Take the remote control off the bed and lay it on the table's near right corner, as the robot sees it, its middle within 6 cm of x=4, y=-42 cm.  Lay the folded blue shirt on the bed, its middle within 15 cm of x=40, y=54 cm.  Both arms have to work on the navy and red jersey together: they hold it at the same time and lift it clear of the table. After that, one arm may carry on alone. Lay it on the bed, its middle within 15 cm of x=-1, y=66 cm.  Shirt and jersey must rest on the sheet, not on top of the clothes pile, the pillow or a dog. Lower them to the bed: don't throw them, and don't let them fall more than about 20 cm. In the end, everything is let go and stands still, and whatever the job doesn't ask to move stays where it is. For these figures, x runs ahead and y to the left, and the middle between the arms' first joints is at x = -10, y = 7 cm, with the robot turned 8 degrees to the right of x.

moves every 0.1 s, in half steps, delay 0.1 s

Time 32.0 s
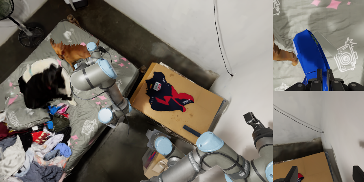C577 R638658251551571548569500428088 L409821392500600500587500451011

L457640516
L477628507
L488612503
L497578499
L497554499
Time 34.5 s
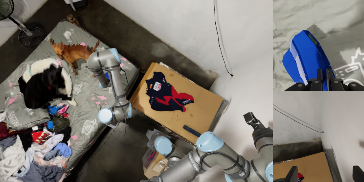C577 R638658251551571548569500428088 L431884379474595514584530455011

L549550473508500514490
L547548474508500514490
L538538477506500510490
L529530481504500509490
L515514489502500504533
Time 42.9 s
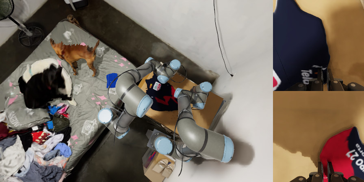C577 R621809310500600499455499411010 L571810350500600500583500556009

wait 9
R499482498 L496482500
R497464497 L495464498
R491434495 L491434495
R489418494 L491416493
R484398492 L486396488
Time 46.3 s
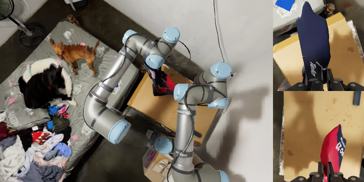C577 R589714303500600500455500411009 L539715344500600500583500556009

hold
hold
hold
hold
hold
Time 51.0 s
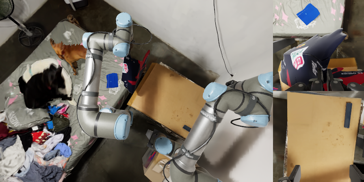C577 R616691284500600500455500411080 L479719367500600500551500586009

L363548529500468500490
L365562520500466500490
L367570514500466500490
L372580504500464500490
L376586498500464500490
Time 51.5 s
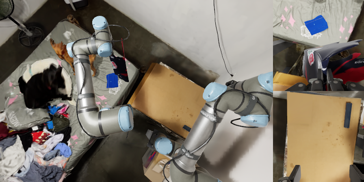C577 R616691284500600500455500411080 L451731372500600500529500596009

L384594488500466500490
L389600484500466500490
L393604478500468500490
L397608476500466500490
L400610473500468500490
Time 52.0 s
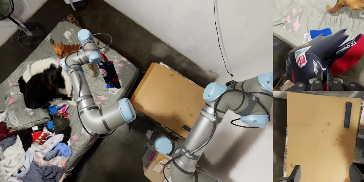C577 R616691283500600500455500411080 L422755368500600500499500600009

L401612472499466498490
L407614465499468498490
L412620461499466498490
L423624452500464500491
L433626448500460500490
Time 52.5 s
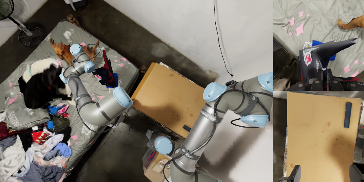C577 R616691283500600500455500411080 L401782360500600500472500596009

L447628440500456500490
L455630434499456498490
L464630429499456498491
L469628426499456498490
L477614434498462501491
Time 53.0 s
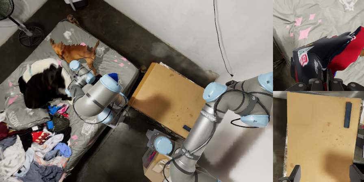C577 R616691283500600500455500411080 L391808347500600500444500583009

L482600442500466500490
L487568460500478500490
L492548471499484498491
L497522488499494498490
L500512494
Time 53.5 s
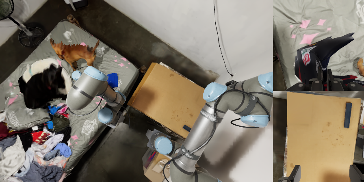C577 R616691283500600500455500411080 L387825336500600500428500569009

hold
hold
hold
hold
hold
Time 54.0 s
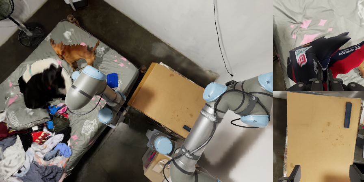C577 R616691283500600500455500411080 L387826336500600500427500569009

hold
hold
hold
hold
hold
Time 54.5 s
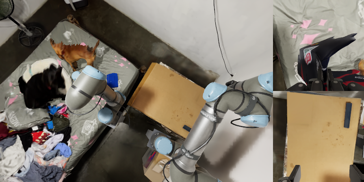C577 R616691283500600500455500411080 L387826336500600500428500569009

hold
hold
hold
hold
hold
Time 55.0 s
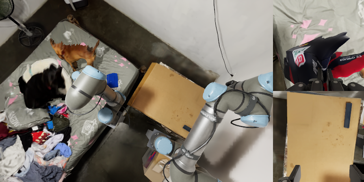C577 R616691283500600500455500411080 L387826336500600500428500569009

hold
hold
hold
hold
hold
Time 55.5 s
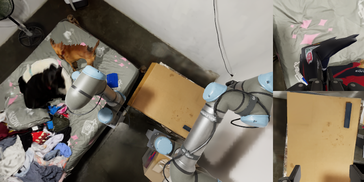C577 R616691283500600500455500411080 L387826336500600500428500569009

hold
hold
hold
hold
hold
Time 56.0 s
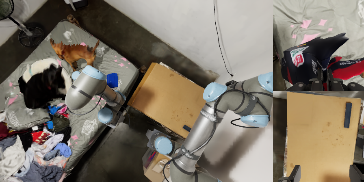C577 R616691283500600500455500411080 L387826336500600500428500569009

hold
hold
hold
hold
hold
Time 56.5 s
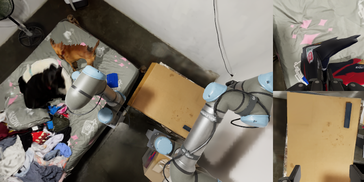C577 R616691283500600500455500411080 L387826336500600500428500569009

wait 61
L495516493
L488530488
L476556473
L468568466
L457572455
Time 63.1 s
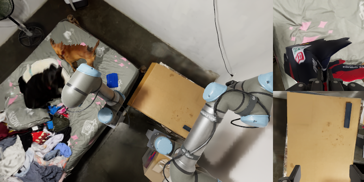C577 R616691283500600500455500411080 L384833333500600500427500569009

L451562455
L445556451
L442552450
L439550447
L439548447
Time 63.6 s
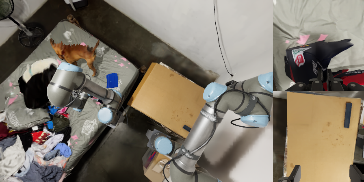C577 R616691283500600500455500411080 L372847322501600500427500569009

L441548447
L442546444
L441546442
L441546442
L442544444
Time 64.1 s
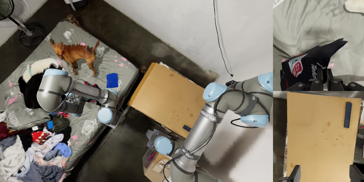C577 R616691283500600500455500411080 L358859308501600500427500569009

L444544443
L446542443
L446542443
L446540443
L446542443
